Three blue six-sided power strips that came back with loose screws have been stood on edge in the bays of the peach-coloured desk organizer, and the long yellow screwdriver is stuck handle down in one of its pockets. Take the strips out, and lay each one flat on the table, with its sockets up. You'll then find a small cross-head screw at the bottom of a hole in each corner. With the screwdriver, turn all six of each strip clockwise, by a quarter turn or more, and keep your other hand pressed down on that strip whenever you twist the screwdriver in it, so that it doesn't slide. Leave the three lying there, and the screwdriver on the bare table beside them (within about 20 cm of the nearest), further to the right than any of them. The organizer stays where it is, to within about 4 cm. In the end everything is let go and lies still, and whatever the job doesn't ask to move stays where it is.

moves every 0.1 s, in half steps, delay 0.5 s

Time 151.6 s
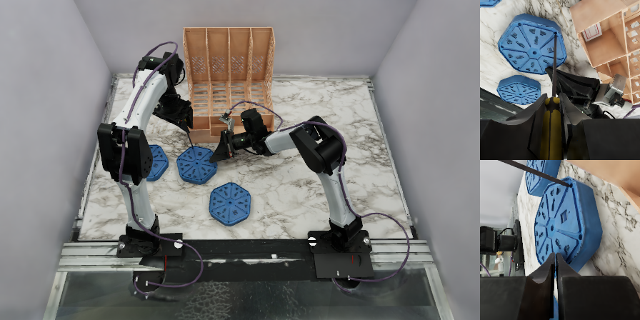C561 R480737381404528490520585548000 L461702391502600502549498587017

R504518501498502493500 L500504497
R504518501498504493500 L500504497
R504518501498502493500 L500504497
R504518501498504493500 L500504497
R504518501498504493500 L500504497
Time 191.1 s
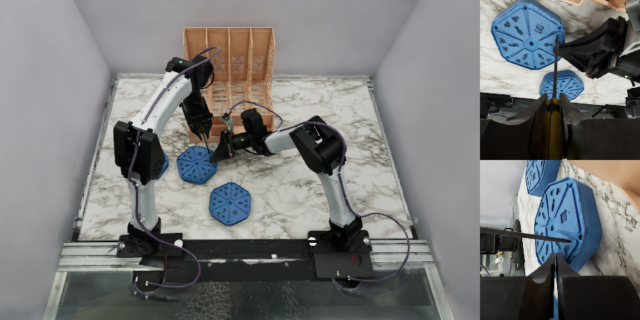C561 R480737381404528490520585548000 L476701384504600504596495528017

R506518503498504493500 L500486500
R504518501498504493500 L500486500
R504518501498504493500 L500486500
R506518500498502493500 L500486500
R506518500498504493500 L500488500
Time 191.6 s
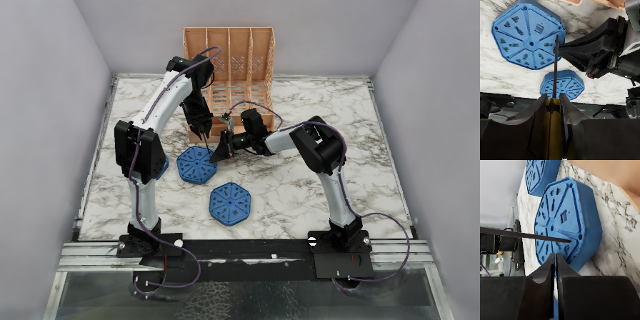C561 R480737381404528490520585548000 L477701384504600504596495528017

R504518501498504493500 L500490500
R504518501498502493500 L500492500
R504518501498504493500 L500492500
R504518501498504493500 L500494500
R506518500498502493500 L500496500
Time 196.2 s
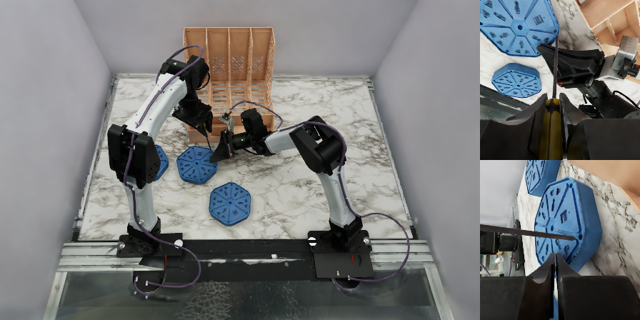C561 R480737381404528490520585548000 L477699387504600505559494580017

R504518501498504493500 L500522503492500503490
R504518501498504493500 L500514500
R504518501498504493500 L501514501
R504518501498504493500 L500514500
R506518503498504493500 L500514500
R506518503498504493500 L500514500
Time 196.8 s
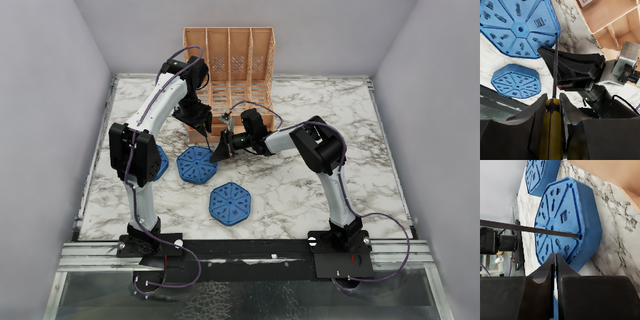C561 R480737381404528490520585548000 L476701387503600503559496581017

R506518503498504493500 L500514500
R506518500498502493500 L500514500
R506518500498502493500 L501514499
R506518500498502493500 L501512499
R504518498498502493500 L500514497
R504518498498502493500 L500514497
R504518498498502493500 L500512497
R506518500498502493500 L500512497
R504518501498504493500 L500494494501502499490
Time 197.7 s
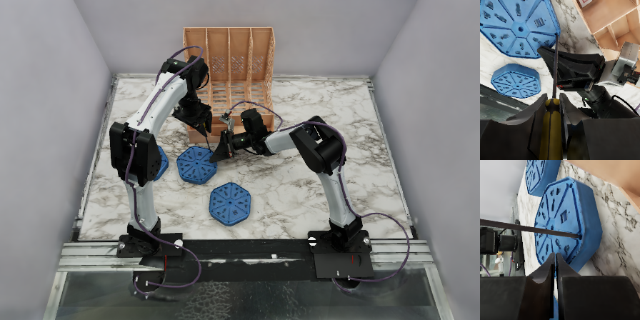C561 R480737381404528490520585548000 L476701387503600503558496581017

R506518500498502493500 L498476490507502498490
R504518498498502493500 L501476487508508497490
R506518500498504493500 L502474486510514498490
R506518500498502493500 L504480487507514498490
R506518500498502493500 L504484490506512500490
R506518500498502493500 L501484490504510498490
R504518498498502493500 L502484491504508498490
R504518498498502493500 L501484493504508498490
R504518498498502493500 L501484493507508498490
R504518501498504493500 L503484494507508498490
R504518501498504493500 L501484493506506500490
R504518501498504493500 L501486493504506498490
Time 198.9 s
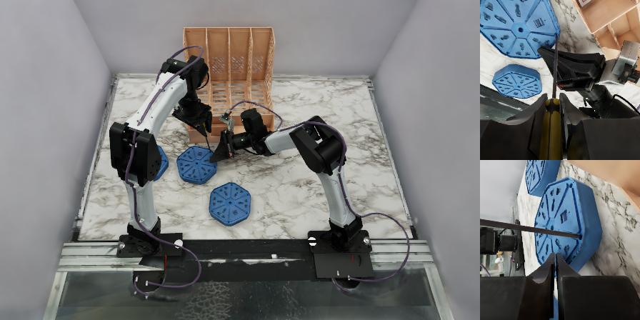C561 R480737381404528490520585548000 L476701387503600503560496580017

R504518501498504493500 L501486493504504498490
R504518501498504493500 L503486494
R504518501498504493500 L503486494
R506518503498504493500 L503488497
R506518503498504493500 L501492499
R504518501498504493500
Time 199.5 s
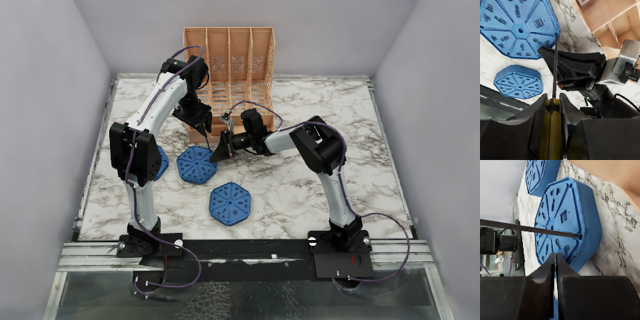C561 R480737381404528490520585548000 L476701387503600503562495578017

R506518500498502493500
R506518500498502493500
R504518501498504493500
R506518500498502493500
R506518500498502493500
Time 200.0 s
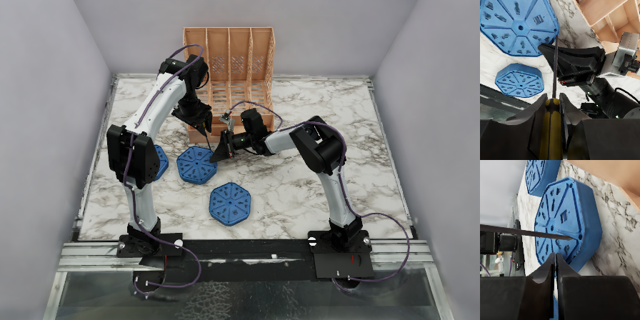C561 R480737381404528490520585548000 L477698386504600505563493577017

R506518500498504493500
R504518498498502493500
R504518498498502493500
R506518500498502493500
R504518501498502493500 L496502504500496500490
R504518501498504493500 L493502507500494500490
R506518500498502493500 L495502506500494500490
R504518498498502493500 L495502506
R506518500498502493500 L496502504
R504518498498502493500 L494502503
R506518500498502493500 L496502502
R504518498498502493500 L496502502
R506518500498502493500 L497502503
R506518500498502493500 L496502502
R506518500498502493500 L496502502
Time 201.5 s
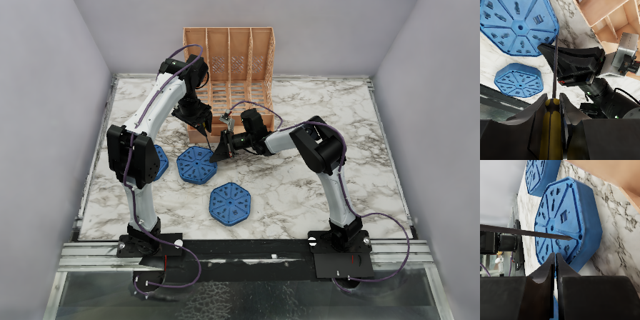C561 R480737381404528490520585548000 L477698386504600505562493578017

R504518498498502493500 L497502500
R504518498498502493500
R504518498498502493500
R506518500498502493500
R506518500498502493500
R506518500498502493500
R504518498498502493500
R504518498498502493500
R504518498498502493500
R506518500498502493500
R504518501498504493500 L499500504500492500490
R506518500498504493500 L499500507499484499490
R506518500498502493500 L499500507499486499490
R504518501498504493500 L499500504500494500490
R506518500498502493500 L500510503496498502490
R504518498498502493500 L502522504493500502490
R506518500498504493500 L502526504492500503490
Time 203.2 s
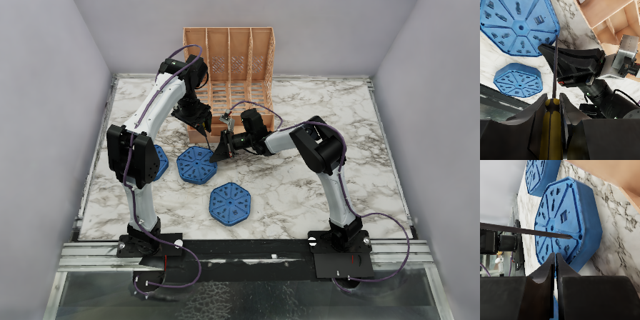C561 R480737381404528490520585548000 L476699386504600505560494580017

R506518500498502493500 L502528504492500503490
R504518501498502493500 L503520503494500503490
R506518500498502493500 L500510503
R504518498498502493500 L501508501
R504518498498502493500 L501506501
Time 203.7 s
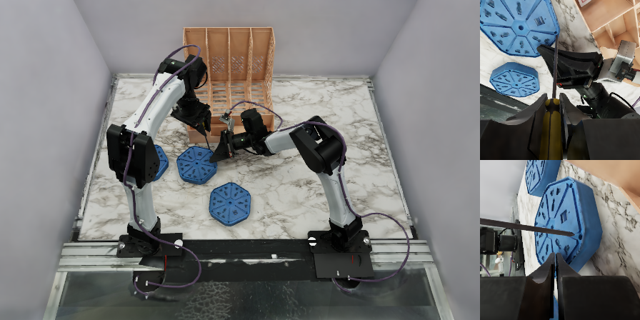C561 R480737381404528490520585548000 L476699387504600504557495582017

R506518500498502493500 L501506501
R506518500498502493500 L501508501
R504518501498502493500 L501506501
R504518498498502493500 L500504503
R504518498498502493500
R504518498498502493500
R506518500498502493500
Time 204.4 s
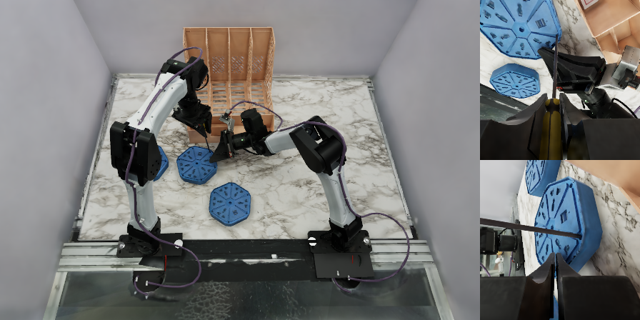C561 R480737381404528490520585548000 L476702387503600501557497582017

R506518500498504493500
R506518500498504493500
R504518498498502493500
R506518500498502493500 L503506497499502501490
R504518501498504493500 L507510490496504502490
R504518501498504493500 L498510496496502502490
R504518498498502493500 L486512503496498502490
R506518500498504493500 L490512499501548501490
R504518501498504493500 L496514496506600503490
R504518501498504493500 L495514493510646504490
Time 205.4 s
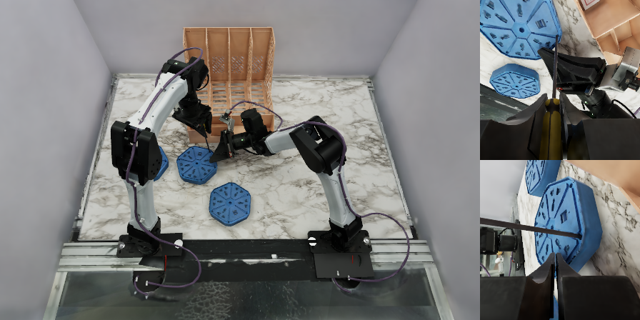C561 R480737381404528490520585548000 L476702387503600501557498582017

R506518500498504493500 L494514492514670505490
R504518501498504493500 L484514494517684505490
R504518501498504493500 L480514495516690506490
R504518501498504493500 L479514502514694508490
R506518503498504493500 L478514509513696509490
R506518503498504493500 L485514513513698509490
R504518501498504493500 L488512516512700511490
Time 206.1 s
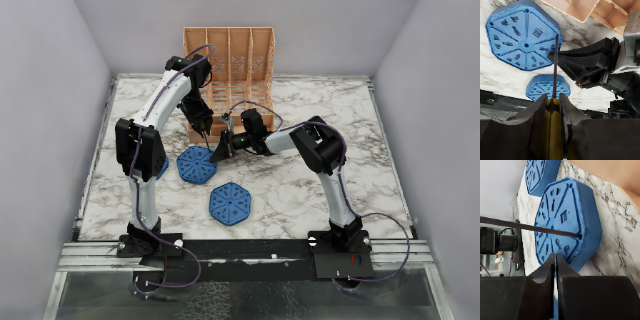C561 R480737381404528490520585548000 L476702387504600504593495537017

R506518500498502493500 L496512513512702511490
R506518500498502493500 L502512507510704512490
R506518503498504493500 L503512506509706511490
R504518498498502493500 L503512503509708511490
R504518498498502493500 L497514497503666508490
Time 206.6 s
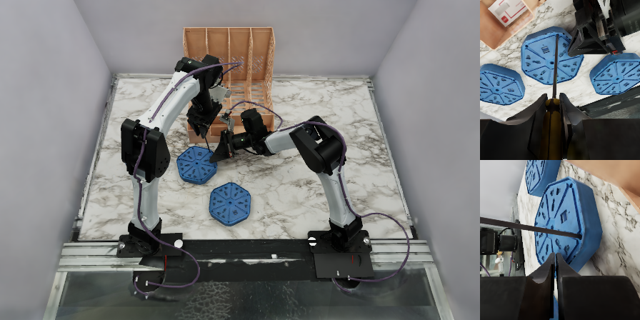C561 R480737381404528490520585548000 L476702386509599508577498436017

R506518500498502493500 L493514490500624508490
R506518500498504493500 L488490486504578504490
R504518501498504493500 L487468482510544498490
R504518498498502493500 L484446479515524495490
R506518500498502493500 L483426474519514491490
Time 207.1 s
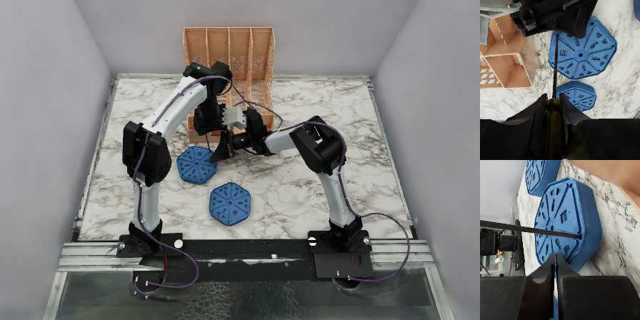C561 R480737381404528490520585548000 L476702385512599503472506404017

R504500501498504493500 L483408468521474484490
R504482501498504493500 L480402463519438477490
R506456500498502493500 L483408457513406468490
R504432501498504493500 L484412455508390461490
R503398506494508495500 L496430458501382460490
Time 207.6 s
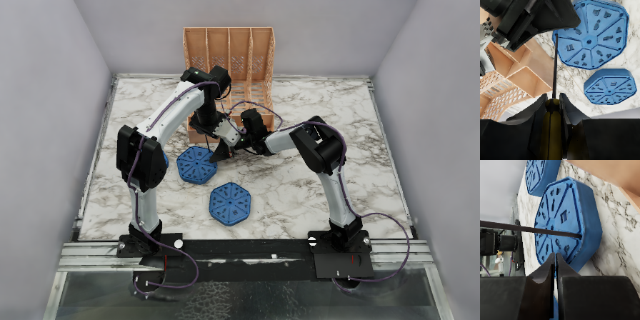C561 R480737381404528490520585548000 L475701385512599503443510418017

R495366512494512500500 L504446460496378461490
R506328497505516513500 L517464453490378461490
R513288480515520528500 L523474445486380462490
R544314435512522528500 L534476434484384461490
R568360400504522522500 L542474425484386461490
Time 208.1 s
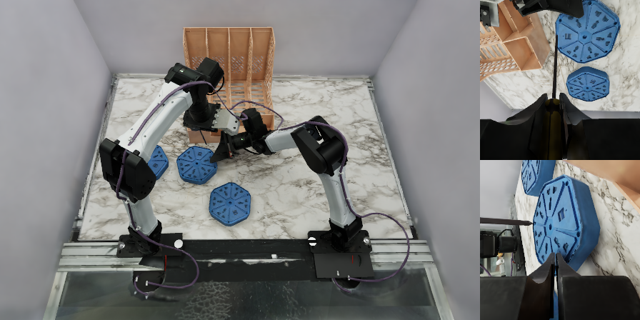C561 R482737380406535492528586544000 L472688380516597519486522403017

R579414379495522514500 L550476413484392461490
R580448372488524510500 L556476410483394462490
R568424383502518524500 L558482414480396463490
R557392392521514539500 L561488420479396464490
R531372417540504556500 L562498427476394470490
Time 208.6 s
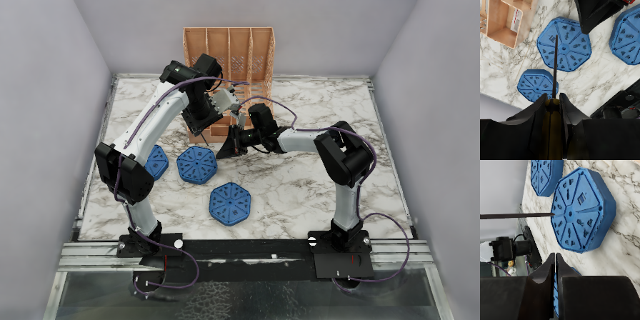C561 R490722375407538503536586536000 L475686375515596523549513414017

R513370433554496566500 L565506435475394471490
R503446456534494545500 L566516449472392477490
R500518470512494525500 L564526461471388481490
R502548477496494507500 L557522477474384484490
R501550479489494500500 L552522485474380487490
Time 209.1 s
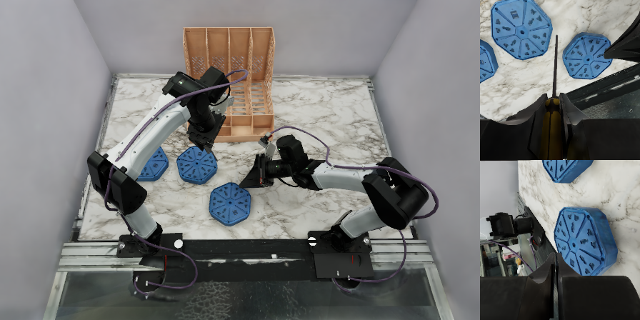C561 R509721347410541513543587524000 L483686361515597521591495458017

R491494489500494511500 L538512494481410488490
R479454502511494524500 L525504496490442490490
R476438505514494526500 L517496497495470490490
R475436504514494526500 L513494495500486492490
R476440502512494525500 L511496494500494492490
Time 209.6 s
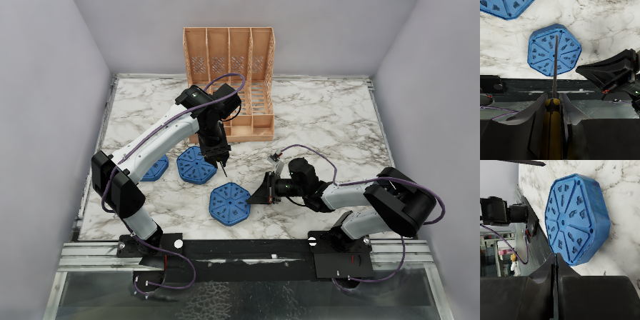C561 R515732338409539514541587526000 L492692353509599512597488521017

R479440502512494525500 L510496493500498494490
R480444501512494522500 L508494491500500494490
R484452499511494518500 L507490493501502493490
R489466498508494512500 L503490494500502494490
R493484499505496507500 L501490496
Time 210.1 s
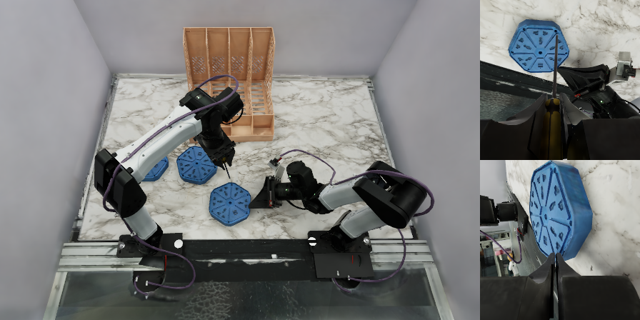C561 R516736337410541513543587523000 L494694354507599509585489552017

R497496500 L500492497
L499496499
R499504501 L497496500
R499506501 L497496500
R500506503
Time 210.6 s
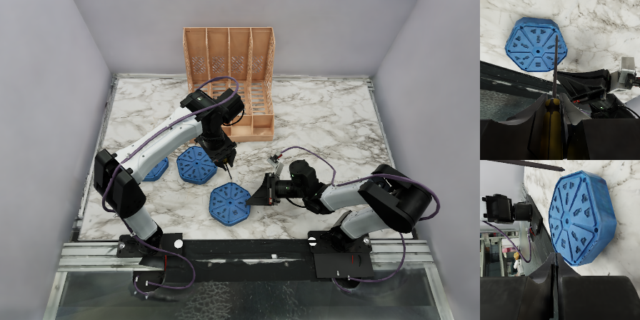C561 R513729337406531513534590528000 L495693353509599510584488552017

R500504503
hold
hold
hold
R500514506 L500502500
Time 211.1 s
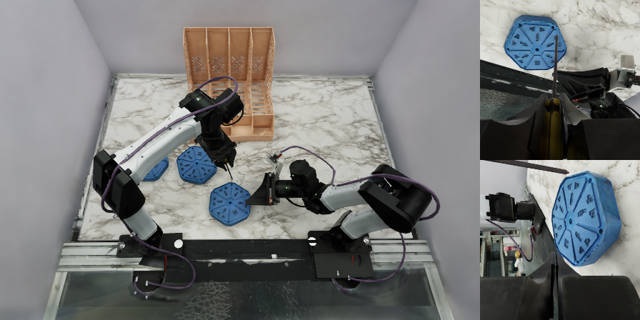C561 R513729337406531512533590529000 L495693353509599509584487552017

R499526507500498500500 L501506501499500501490
R499534507 L506514503497502503490
R499530507 L509522505495502506490
R499518507507496507500 L512530505493502507490
R499514507510498507500 L513536507490502510490
R503514506509498505500 L513536507490502510490
R504514504509500505500 L513532507492502509490
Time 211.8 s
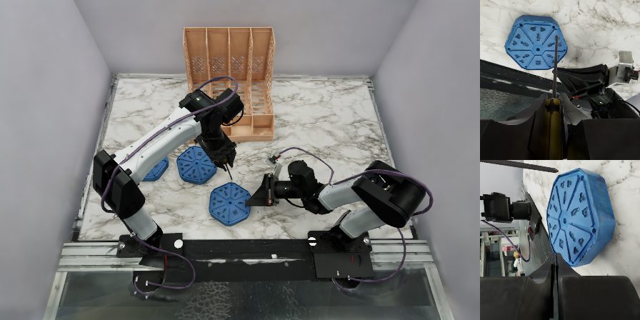C561 R513732337406533511535590527000 L495693353509599509585487552017

R507512504506500503500 L510522504495502506490
R510512501 L507516501
R513512501 L507512501
R514512499 L507512501
R514512499 L507512501
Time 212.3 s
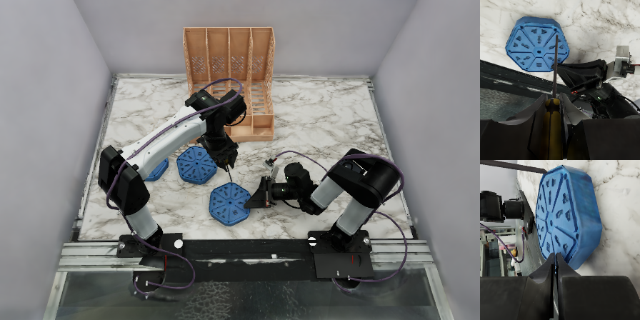C561 R512737337406532509534590528000 L496697354506600506585492552017

R514512499 L507512501
R513512501 L506512500
R511512500 L503508500
R508512500 L503504500
R507512498
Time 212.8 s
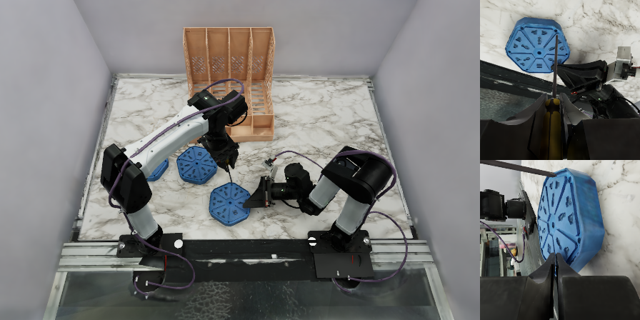C561 R511737338405530509531590530000 L496697354505600505585493552017

R506512497
R506512497
R506512497
R506510497
R506510497
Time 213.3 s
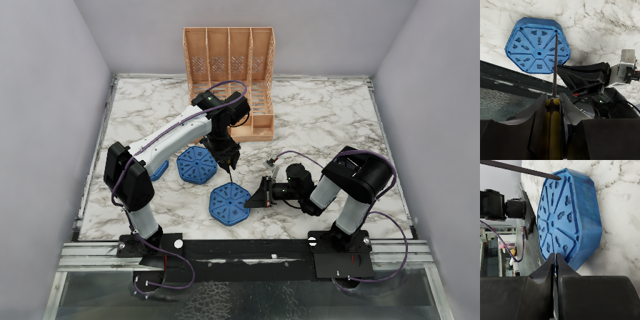C561 R512737338405529510531590531000 L497699354504600504586495551017

R506510497
R506510497
R506510497
R504510496
R503510497
R503514497
R503518497
R503518497
R503518497
R503516497
R503518497497502494500
R503518497497502494500
R503518497497502494500
R503518497495502493500
R503518497495502493500
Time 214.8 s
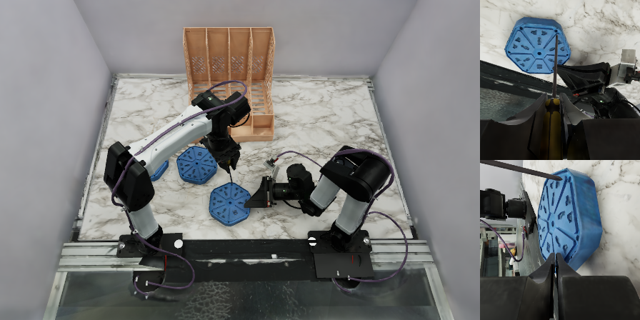C561 R512737338405528510530590531000 L497699354504600504586495551017

R504518498495502493500
R503518497495502493500
R503518497495502493500
R503518497495502493500
R503518497495502493500
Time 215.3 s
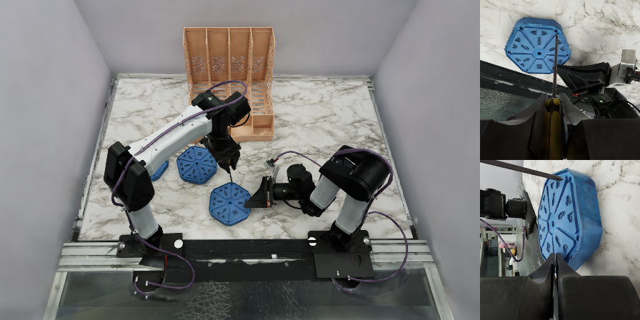C561 R512737338404528510529590532000 L497699354504600504586495551017

R503518497495502493500 L499500504500492500490
R503518497495502493500 L496500510500484500490
R503518497495502493500 L496500507500488500490
R503518497495502493500 L495500506500492500490
R503518497495502493500 L494500503
R503518497495502493500 L494500503
R503518497495502493500 L496508504497496503490
R503518497495502493500 L497516506496496504490
R503518497495502493500 L499520504495496506490
R503518497495502493500 L499522504492498506490
R503518497495502493500 L497514503494498503490
R503518497495502493500 L497514503
R504518498495502493500 L496514502
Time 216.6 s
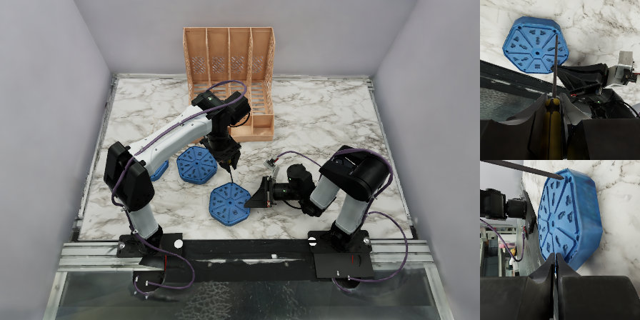C561 R512737338404528510529590532000 L498699354504600504584495553017

R503518497495502493500 L496514502
R503518497495502493500 L494514503
R503518497495502493500 L494514503
R503518497495502493500 L494514503
R503518497495502493500 L496514502
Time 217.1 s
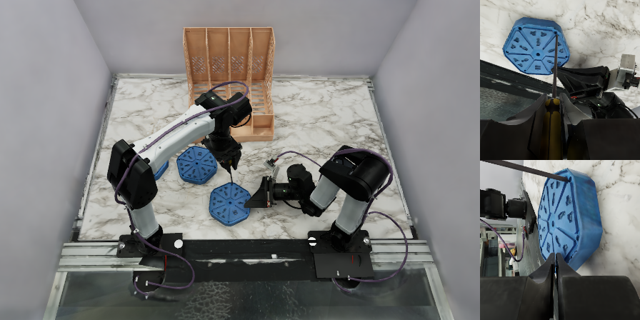C561 R512737338404528510529590532000 L498701355503600502584497554017

R503518497495502493500 L497512500
R503518497495502493500 L499512499
R503518497495502493500 L499512499
R503518497495502493500 L499512499
R503518497495502493500 L499512499
R503518497495502493500 L499512499
R503518497495502493500 L499512499
R503518497495502493500 L499512499
R503518497495502493500 L499512499
R503518497495502493500 L497496494503500500490
R503518497495502493500 L494478492507500495490
R503518497495502493500 L494478489508504494490
R503518497495502493500 L495476487508508494490
R503518497495502493500 L497482489507508495490
R503518497495502493500 L498486493504506498490
R503518497495502493500 L498486493504506498490
R503518497495502493500 L498486493504506498490
R503518497495502493500 L498486493504506498490
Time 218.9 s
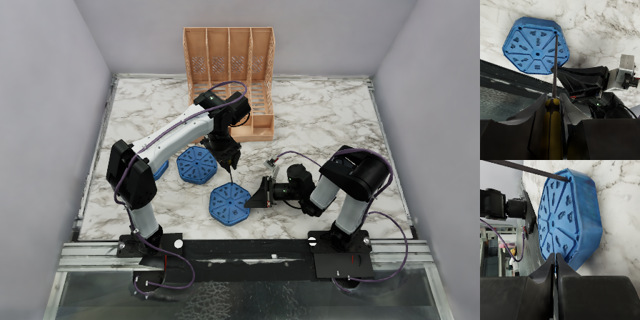C561 R512737338404528510529590532000 L498701355504600502584496554017

R503518497495502493500 L498486493504506498490
R503518497495502493500 L497486494504504498490
R503518497495502493500 L497486494504504498490
R503518497495502493500 L498486493504504498490
R503518497495502493500 L497486494
R503518497495502493500 L498486496
R503518497495502493500 L497488497
R503518497495502493500 L496490499
R503518497495502493500 L497492500
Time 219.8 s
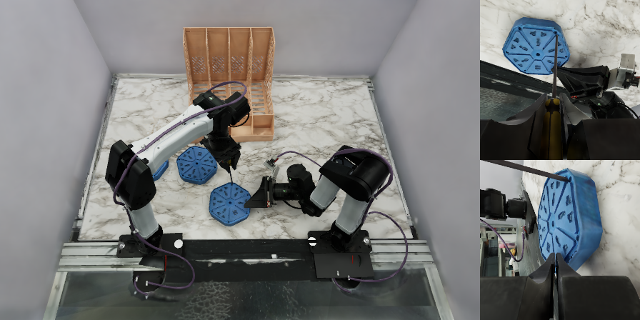C561 R512737338404528510529590532000 L498701355504600502585496553017

R503518497495502493500 L499496499
R503518497495502493500
R503518497495502493500
R503518497495502493500 L497500503500504500490
R503518497495502493500 L493500505500506500490
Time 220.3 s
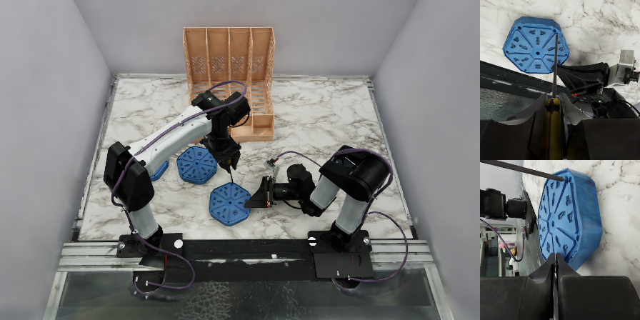C561 R512737338404528510529590532000 L498699354505600504585494552017

R503518497495502493500 L493500505500506500490
R503518497495502493500 L495500506
R503518497495502493500 L497500503
R503518497495502493500
R503518497495502493500
R503518497495502493500 L497500503
R503518497495502493500
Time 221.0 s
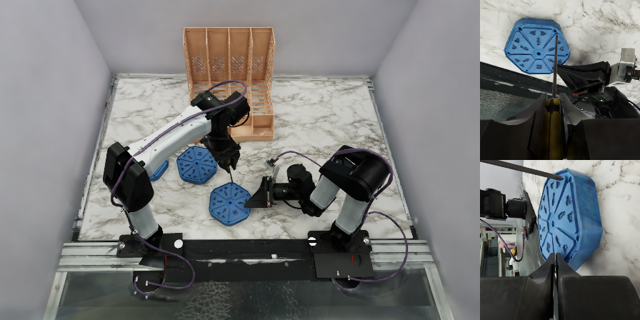C561 R512737338404528510529590532000 L497699354505600504587494549017

R503518497495502493500
R503518497495502493500
R503518497495502493500
R503518497495502493500
R503518497495502493500
R503518497495502493500
R503518497495502493500
R503518497495502493500 L501500501
R503518497495502493500 L501500501500498500490
R503518497495502493500 L503508503497498503490
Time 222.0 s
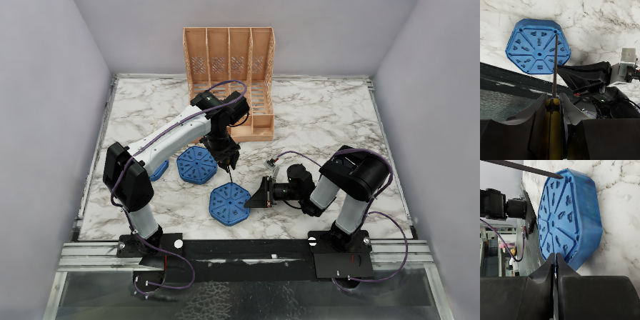C561 R512737338404528510529590532000 L497699354505600504587494549017

R503518497495502493500 L503516503496498504490
R504518498495502493500 L504520504495498506490
R503518497495502493500 L504526504493498507490
R503518497495502493500 L503524503493498507490
R503518497495502493500 L503518503495498506490
R503518497495502493500 L501512501
R503518497495502493500 L501510501
R503518497495502493500 L501512501
R503518497495502493500 L501512501
R503518497495502493500 L501510501
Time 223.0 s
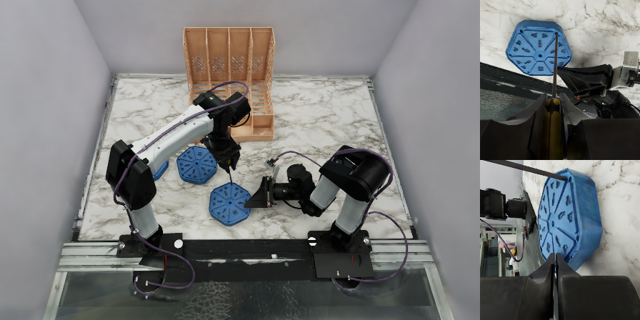C561 R512737338404528510529590532000 L497701354503600502587496549017

R503518497495502493500 L501506501
R503518497495502493500
R503518497495502493500
R503518497495502493500
R503518497495502493500
R503518497495502493500
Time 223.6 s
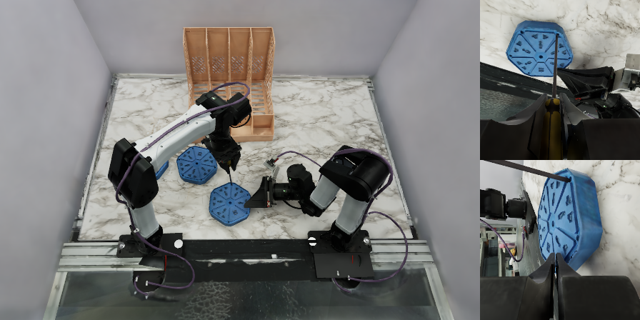C561 R512737338404528510529590532000 L497702355502600501587498549017

R503518497495502493500 L501506496499502501490
R503518497495502493500 L502510489499504501490
R503518497495502493500 L497510497497500503490
R503518497495502493500 L490512510497496503490
R503518497495502493500 L490512507501546501490
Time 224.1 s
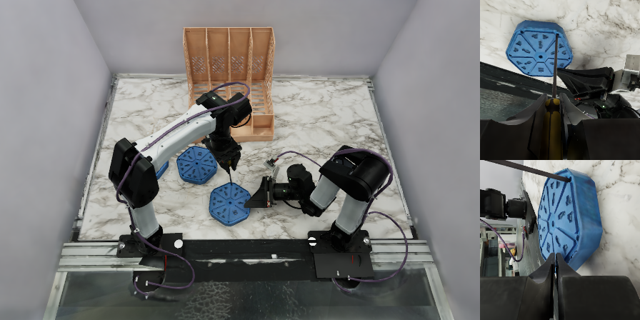C561 R512737338404528510529590532000 L497702355502600501587498550017

R503518497495502493500 L496514502504600501490
R503518497495502493500 L494512500508646500490
R503518497495502493500 L491512498511672500490
R503518497495502493500 L485512502514686499490
R503518497495502493500 L479512505513692501490
R503518497495502493500 L481512512513696501490
R503518497495502493500 L485512519511698502490
R503518497495502493500 L492512520513700504490
R503518497495502493500 L498512520513704504490
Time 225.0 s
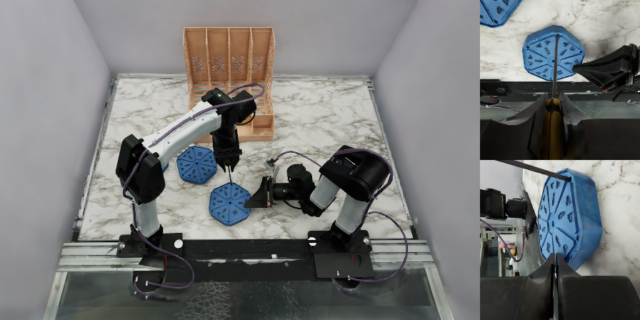C561 R512737338404528510529590532000 L497702354504600503599497484017

R503518497495502493500 L502512513514706505490
R503518497495502493500 L506510505513708507490
R503518497495502493500 L501510501512710505490
R503518497495502493500 L501512499512710505490
R503518497495502493500 L493512496507670504490
